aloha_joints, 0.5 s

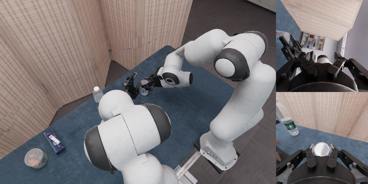R joints -8 11 14 -142 144 149 151, 539 -149 124, 72 41 -56, 49 -87 0, 53. L joints 1 7 -14 -148 -128 98 12, 485 -53 291, 43 -89 14, 17 23 96, 85. Camera -26 308 1091, 45 -32 -83, -58 -81 0
[0.019, 0.130, -0.243, -2.589, -2.227, 1.716, 0.211, 1.00, -0.142, 0.196, 0.250, -2.481, 2.513, 2.608, 2.637, 0.63]

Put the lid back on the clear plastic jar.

[0.018, 0.130, -0.242, -2.589, -2.227, 1.716, 0.211, 1.00, -0.162, 0.012, 0.248, -2.624, 2.416, 2.615, 2.751, 1.00]
